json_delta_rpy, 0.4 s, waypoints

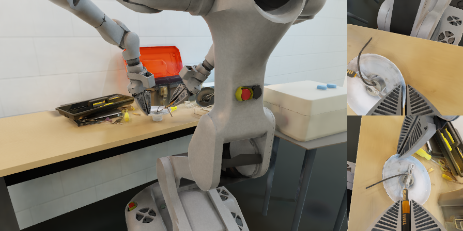R 507 -10 86, 39 52 -76, 86 10 50, 14. L 497 127 58, 10 -22 -97, -41 88 -24, 6. Camera -496 372 406, 88 -34 -34, -36 -93 0

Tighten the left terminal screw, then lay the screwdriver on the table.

{"right": {"position": {"x": -0.3, "y": 1.2, "z": -0.3}, "rotation": {"roll": 1.3, "pitch": 7.4, "yaw": -4.0}, "grip": 0.00}, "left": {"position": {"x": 0.2, "y": 0.1, "z": 0.0}, "rotation": {"roll": 0.0, "pitch": 0.1, "yaw": -0.1}, "grip": 0.00}}
